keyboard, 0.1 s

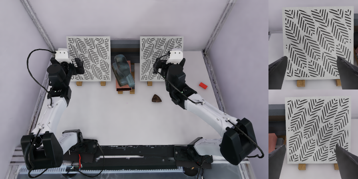R 163 633 548, -2 5 100, 100 1 2, 80. L -318 656 569, 2 5 100, 100 0 -2, 80. Camera 928, 0 86 52, 100 0 0

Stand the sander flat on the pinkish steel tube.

-
